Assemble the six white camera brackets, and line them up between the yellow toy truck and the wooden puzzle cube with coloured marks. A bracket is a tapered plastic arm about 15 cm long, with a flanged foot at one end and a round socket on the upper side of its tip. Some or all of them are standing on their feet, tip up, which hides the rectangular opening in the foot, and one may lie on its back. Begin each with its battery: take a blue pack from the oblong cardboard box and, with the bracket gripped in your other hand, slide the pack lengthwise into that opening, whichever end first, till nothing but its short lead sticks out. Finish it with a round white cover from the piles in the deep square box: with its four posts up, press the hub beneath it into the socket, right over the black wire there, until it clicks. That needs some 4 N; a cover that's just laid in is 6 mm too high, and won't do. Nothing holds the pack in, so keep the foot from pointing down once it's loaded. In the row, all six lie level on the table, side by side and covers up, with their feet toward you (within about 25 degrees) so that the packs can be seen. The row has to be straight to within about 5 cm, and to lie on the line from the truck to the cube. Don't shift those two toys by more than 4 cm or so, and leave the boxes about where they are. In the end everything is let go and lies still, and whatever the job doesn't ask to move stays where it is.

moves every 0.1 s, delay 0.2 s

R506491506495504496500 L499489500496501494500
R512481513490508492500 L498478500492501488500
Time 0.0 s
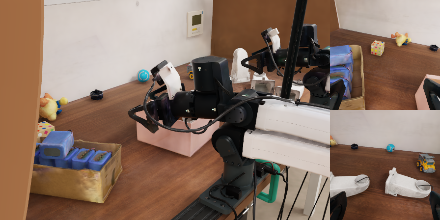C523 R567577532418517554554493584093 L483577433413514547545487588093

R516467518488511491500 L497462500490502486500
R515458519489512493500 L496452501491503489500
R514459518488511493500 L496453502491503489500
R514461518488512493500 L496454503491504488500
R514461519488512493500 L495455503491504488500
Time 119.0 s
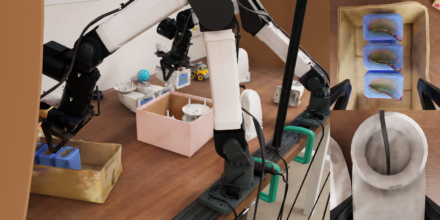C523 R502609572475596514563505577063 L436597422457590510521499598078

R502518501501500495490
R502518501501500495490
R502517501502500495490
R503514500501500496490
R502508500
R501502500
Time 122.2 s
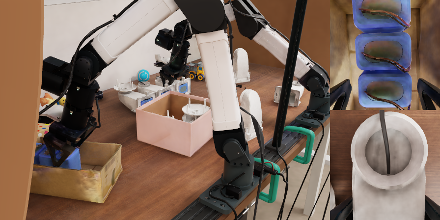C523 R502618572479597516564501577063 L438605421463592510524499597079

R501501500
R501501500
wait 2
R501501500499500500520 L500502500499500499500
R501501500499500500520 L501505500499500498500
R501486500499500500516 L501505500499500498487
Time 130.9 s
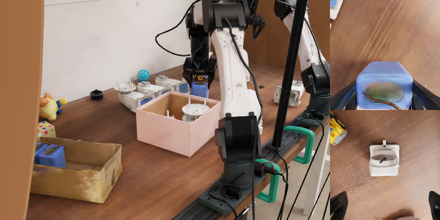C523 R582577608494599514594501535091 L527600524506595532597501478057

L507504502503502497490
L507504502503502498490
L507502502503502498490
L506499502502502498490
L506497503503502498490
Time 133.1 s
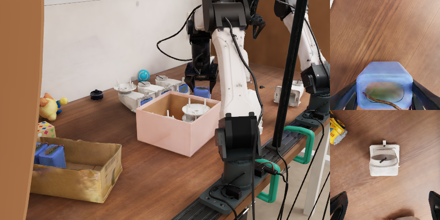C523 R582577608494599513594501535091 L529603524509594534597499476057

hold
R499513500 L499506500
R497525500501500501500 L499511500
R498517499 L500511499
R497503498504500502500 L500511498
R495493503508500503500 L499512499
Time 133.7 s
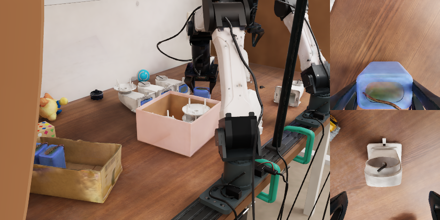C523 R582590606496600507594501535091 L529605525509593535597500476057

R495495503507501503500 L499513499
R496492501506500503500 L499512498
R495491502506500503500 L500511498
R495488503506500503500 L500510498
R494486504506500503500 L499510499
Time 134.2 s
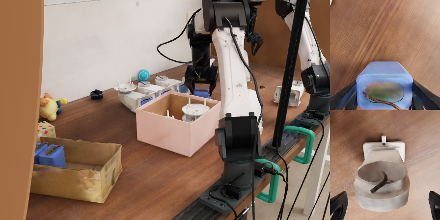C523 R582597607496600508594501534091 L529606525509593536597500476057

R494486505506500503500 L499510499
R494488505506500503500 L499510498
R494490504506500503500 L499511498
R494491504505500503500 L499511498
R495487503505500503500 L499510499
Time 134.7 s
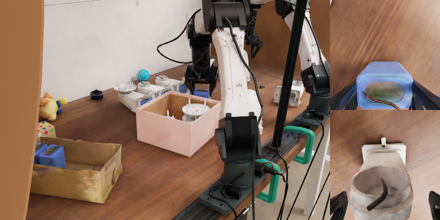C523 R582599607495599510594501534091 L529606525509593536597500476057

R494484504505500503500 L499510498
R495484503505500502500 L500508499
R495483504505500502500 L500503500
R495483504505500502500 L499501500
R495483504505500502500
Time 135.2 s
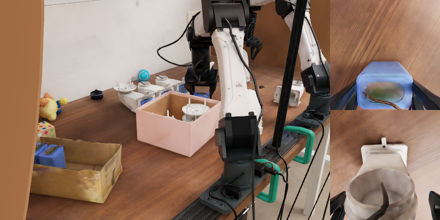C523 R582600607495599509594502534091 L529608524509594534597499476057

R495484504505500502500
R495485504505500502500
R497489503504500502500
R499495502
hold
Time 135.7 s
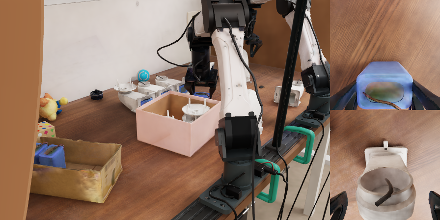C523 R580596608493599514594502534091 L529608524509594534597499476057

R500503499
R500503499
R501503499
R501503499
R501503499
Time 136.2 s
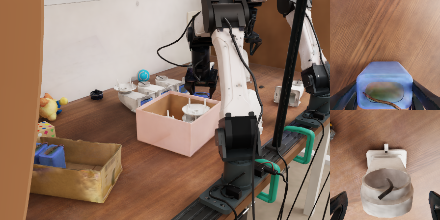C523 R580595608493599515594502534091 L529608524509593534597499476057

R501503499
R501502499
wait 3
R500508502 L500500500499500500522
R500515503 L500500500499500500522
R500516501499500499493 L500484501500500500518
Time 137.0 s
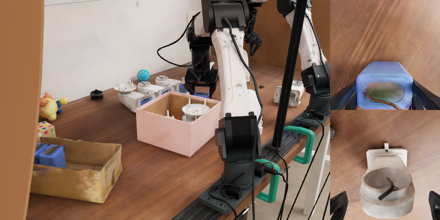C523 R580596609493599515594502534091 L529608524509593534597499476059

R501515499498500499493 L500469500
R500512500 L499468503
R501511500498500499490 L490462502507503500500
R501510500498500499490 L481458496509506499500
R501510500498500499495 L477454493510508499500
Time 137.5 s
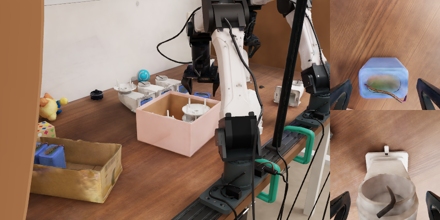C523 R580598609492598516594502534080 L529605524510594532597499475077

R501510499498500499460 L472452489513510498506
R501510499498500499460 L473456486513513497506
R501510499497500499460 L473460482513515497500
R501509499497500499460 L483469486510512497500
R501509499498500499460 L485470485510513497500
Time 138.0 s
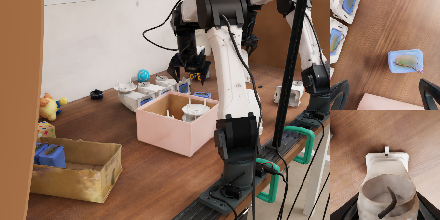C523 R580598609492598516594502534055 L516592521514590542594502466083

R501509499 L485468483511514496500
R501509499 L478464481513515496500
R501509499 L484467485511512497500
R500492498 L480460485514516497507
R500475498 L471450483518519497507
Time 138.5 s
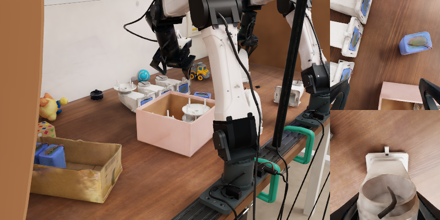C523 R580598609492598516594502534055 L505585515522585548589502455083

R493461493500495502490 L458439483524521497506
R486448491505491505490 L453439483526523498500
R474440486510485510490 L457446485526525497500
R465432476512480514490 L459453486526526497500
R472437480512484512490 L474467495523520499500
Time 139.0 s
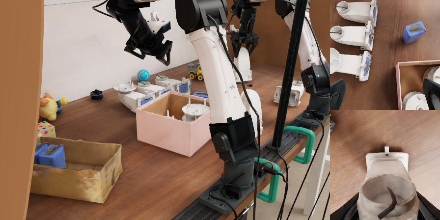C523 R578595605492599508592504538055 L487567504537575555579505439092

R474442477511484512490 L489478504520514503500
R476451474509483511490 L503485506513509502500
R477457474508483511490 L508487505508505499500
R472453473510482513490 L507490504505503498500
R470450471512481514490 L507491503504502497500
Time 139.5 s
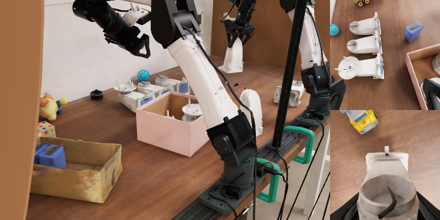C523 R568582597479597511582512555055 L478561502545566561569517430092

R474454473511483513490 L505493503503501497500
R473454471511481513490 L503496502
R472456469510480514490 L502498501
R476459472510483513490
R474458470510482514490
